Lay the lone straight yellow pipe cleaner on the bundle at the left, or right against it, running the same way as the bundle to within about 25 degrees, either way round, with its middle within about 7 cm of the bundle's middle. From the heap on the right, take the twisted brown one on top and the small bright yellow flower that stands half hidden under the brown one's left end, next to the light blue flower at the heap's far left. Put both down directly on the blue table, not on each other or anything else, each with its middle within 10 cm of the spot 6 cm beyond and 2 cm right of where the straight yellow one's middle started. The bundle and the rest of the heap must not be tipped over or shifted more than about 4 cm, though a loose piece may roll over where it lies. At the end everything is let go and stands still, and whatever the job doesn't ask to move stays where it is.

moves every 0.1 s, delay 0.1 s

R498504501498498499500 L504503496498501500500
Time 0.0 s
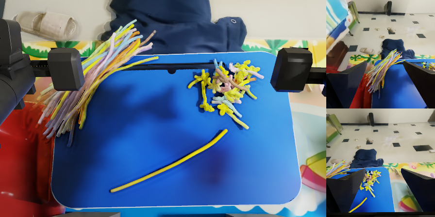C573 R562611307499563578600504498085 L442613312499567574600502500086

R497507502496495498500 L507508493496502501500
R492516504492489495491 L516515484493505501500
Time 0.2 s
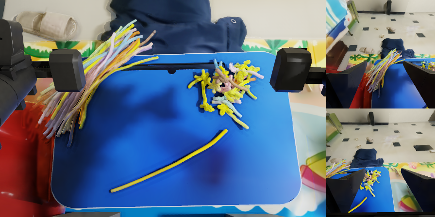C573 R562611307498564577600504499085 L442613311499567574600502499086

R488523506488484492491 L524522477490507501500
R484532508484479489488 L532530468486509502495
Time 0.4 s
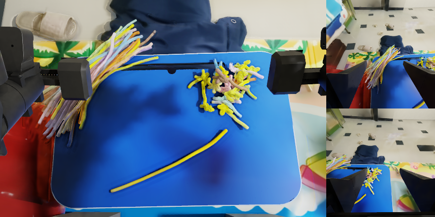C573 R560615308493569572600500509076 L446617307502572570600503494086

R482536508481475488492 L537534464484510503495
R481538508480474488485 L539535461483510503500
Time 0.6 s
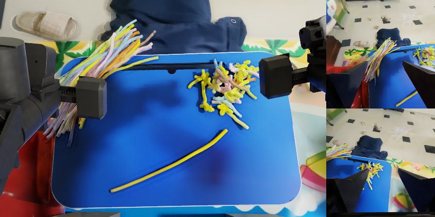C573 R558620309489576564598497520071 L451621302505576564599503489083

R481538509480474488495 L539535462483511503500
R481539509480474487484 L539535461483511502495
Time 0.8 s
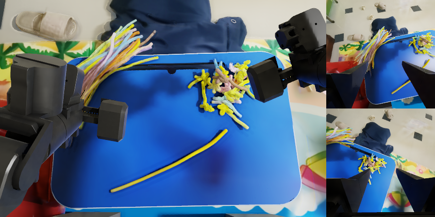C573 R553629312484587546590494544056 L461630292507585552598504479080

R481537509481474488494 L538535462483511502495
R482537509481474488485 L534531467485509502495
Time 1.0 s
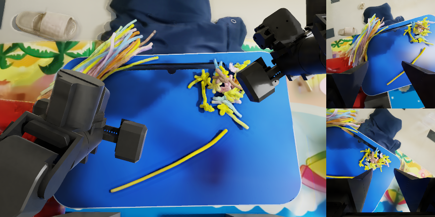C573 R550637314483594530580495560045 L469637284509591541596503471075

R482537509481474488495 L529527471488508502500
R485533508482477488487 L519518481492505502500
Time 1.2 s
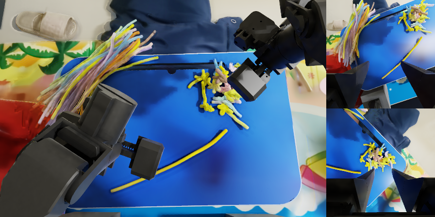C573 R546644316486598514567499574035 L475643277510595531594502465074

R486528507485480490500 L512511487494504501500
R492519506490486493493 L505505495497501500500
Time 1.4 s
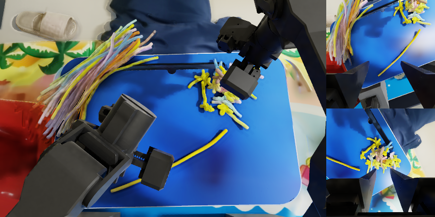C573 R543651317492600500554505584027 L478646273510596526592501461074

R495511504494492496500 L501501498
R498505501497496498500
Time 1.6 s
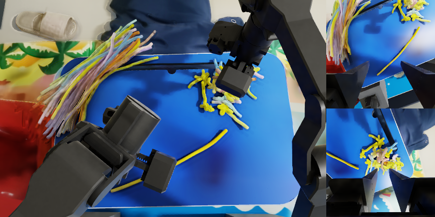C573 R541654318496600492546509588026 L479647273510597524592500460074

hold
hold
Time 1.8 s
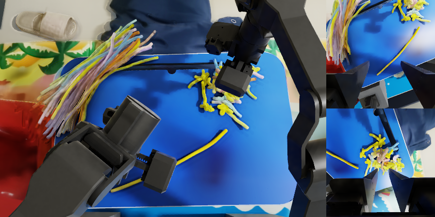C573 R541655319497599490545510589025 L479647272510597524592500461074

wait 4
R500504500 L503503500499503501500
R499509500 L506506499498506502500
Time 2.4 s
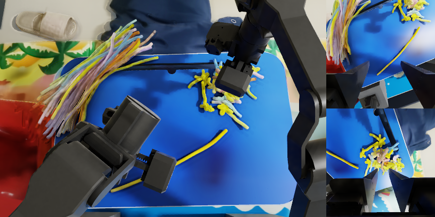C573 R541655319497599490544510589025 L479647272510597524592500461074

R499515500 L515514498496514504489
R499517499500499500500 L521521498494519506489
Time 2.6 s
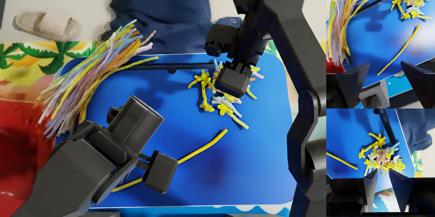C573 R541657319497599490544510589025 L481648272509597521590502456068

R498516499 L529527497491526507488
R500513500 L533530496490529508490
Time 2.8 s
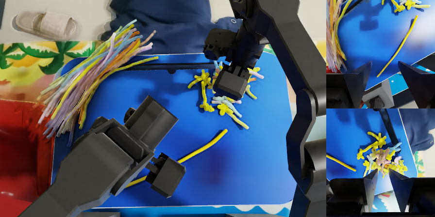C573 R541661318497599490544510589025 L485653272507599515582503443058

R500512500 L533532496490531509486
R500512499 L531531496490530509494
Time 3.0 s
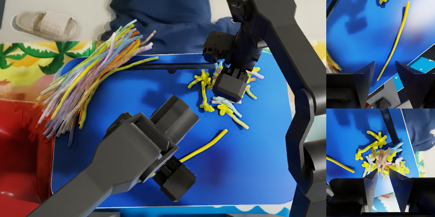C573 R541664318497599490544510589025 L492659271504600507568502427046

R500510499 L523526497492523506491
R500510499 L516523498494516504500
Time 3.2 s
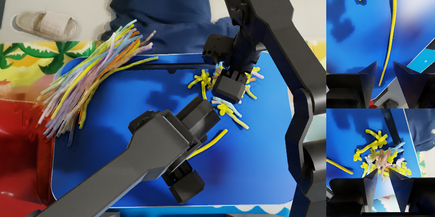C573 R541666318497599490544510589025 L498665271499600500552501415038

R500506499 L509523499497508502500
L505526499500503501500
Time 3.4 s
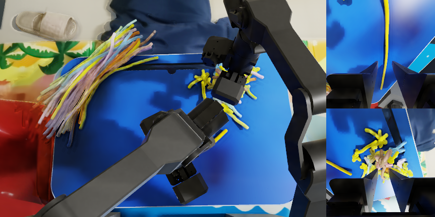C573 R541668318497599490544510589025 L500670270496600497544499410034

L502523499
L500518500
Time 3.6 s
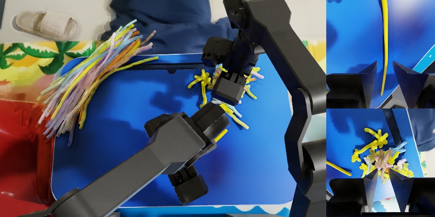C573 R541668318497599490544510589025 L501675270496600497543499410035

L501509500
L500503500
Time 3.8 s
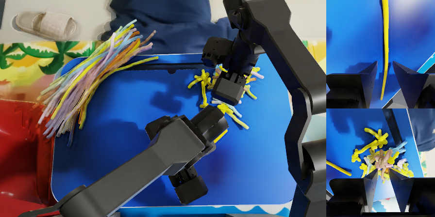C573 R541668318497599490544510589025 L501678270496600497543499410035

L500500499
hold
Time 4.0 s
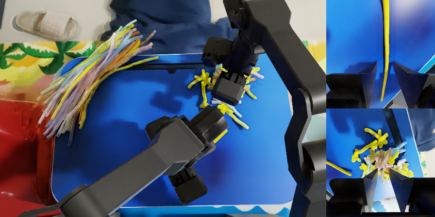C573 R541668318497599490544510589025 L501678270496600497543499410035

R500500500500500500481 L500501500499500500464
R500500500500500500481 L501500500499500500464
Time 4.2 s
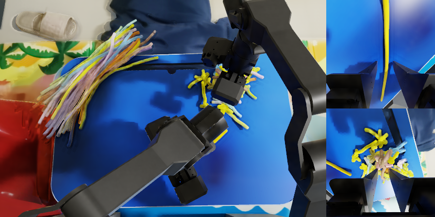C573 R541668318497599490544510589018 L501678270496600497543499410028

R501500500500500500494 L500500500500500500479
hold
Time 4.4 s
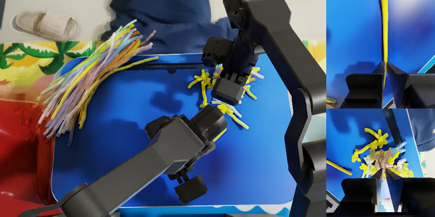C573 R541668318497599490544510589005 L501678270496600497543499410002

hold
hold
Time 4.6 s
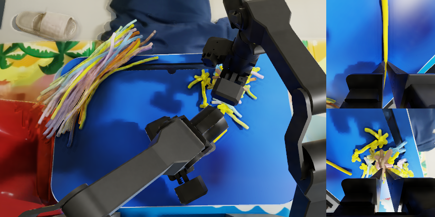C573 R541668318497599490544510589005 L501678270496600497543499410002

R500500500500500500506 L499494499
L497489498
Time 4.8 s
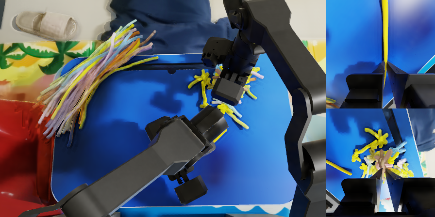C573 R541668318497599490544510589005 L501678270496600497543499410002

L491475498
L487464497
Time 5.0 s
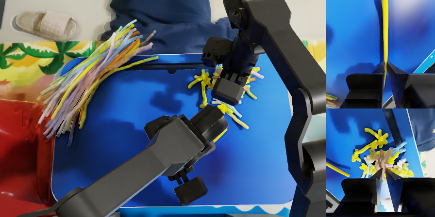C573 R541668318497599490544510589005 L500675270496600497543499410002

R500495500 L473466514500497499498
R500490500 L460475529501494499498
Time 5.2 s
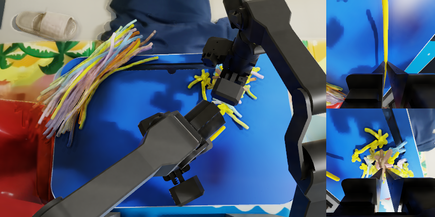C573 R541668318497600491544510589005 L497667270496600496544498410002

R500481500 L454487541501492499498
R500475500 L455494544501492499498
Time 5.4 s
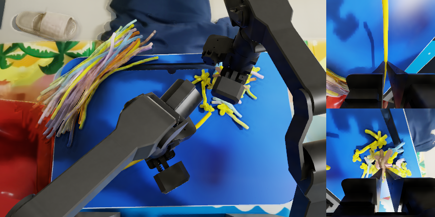C573 R541665318497600491544509589005 L488663277498600496548498413002

R490477491500506500500 L455497546501492499498
R480481482500512500500 L455498545501492499498
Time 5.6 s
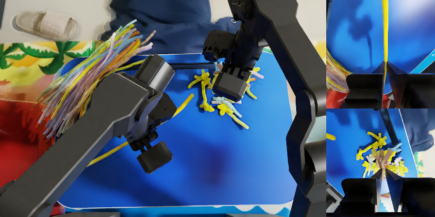C573 R540660318497600491544510589005 L479662286498600497553498416002

R465493469500521500500 L455497545501492499498
R456502461500527500500 L455497546501492499498
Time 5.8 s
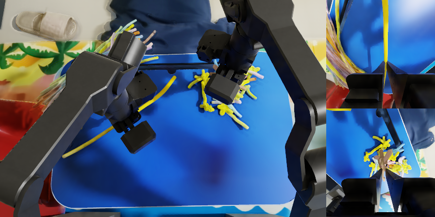C573 R535657313497600491553509584005 L471662295499600497558498419002

R452507457500530500500 L455498546501492499498
R451507457501531500500 L455498546501492499498
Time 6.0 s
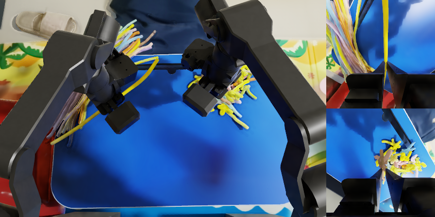C573 R526658305497600492569508572005 L462662305500600498563498422002

R455507459500530500500 L460499539500493499498
R458508461500529500500 L466498534500494499498
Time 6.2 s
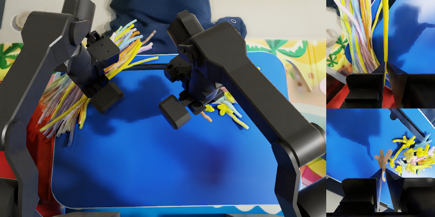C573 R516659296497600493583506556005 L453661314501600498567498426002

R470512472500521500500 L477499523500496499498
R479515481500513500500 L486499515
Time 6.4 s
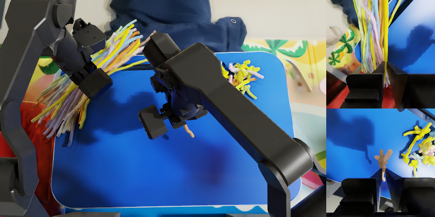C573 R507660289497600494592505540005 L447661320502600498570497429002

R489522490500505500500 L495501506
R494527494 L498501502
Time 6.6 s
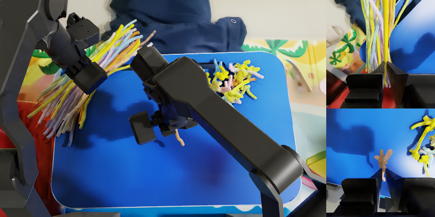C573 R504664286496600495594505533005 L445661322502600498571497429002

R498525498
R499518500
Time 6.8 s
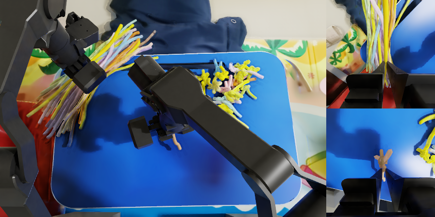C573 R503669285496600495594505533005 L444661323502600498571497429002

R500508500
R500503500
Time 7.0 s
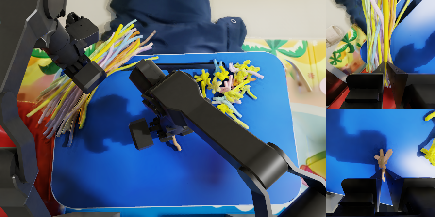C573 R503672285496600495594505533005 L445661323503600498571497429002

hold
hold
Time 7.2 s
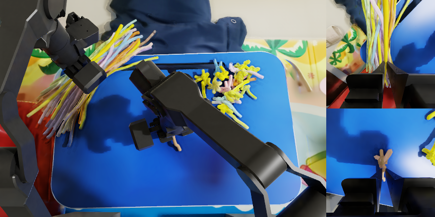C573 R503673285496600495594505533005 L445661323503600498571497429002

hold
R500499501500501500534 L501503500
R500499501500501500534 L500507500
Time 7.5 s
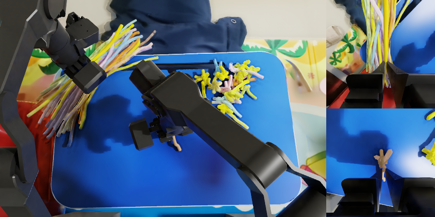C573 R503672285496600495594505533011 L445662323503600498570497429002

R500498500500500500522 L501512499
R501497500 L501516500
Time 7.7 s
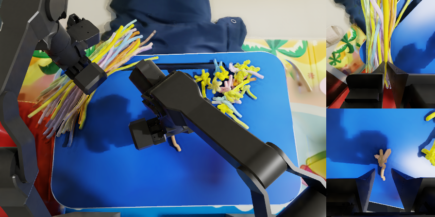C573 R503672285496600495594505533040 L445663323503600498570497429002

R500492500 L501514500
R501487500 L500510500
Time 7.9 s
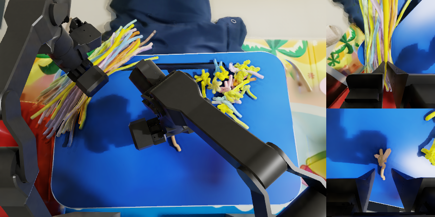C573 R503672285496600495594505533038 L445667322503600498570497429002

R502473502 L499505499
R504461504 L500502500
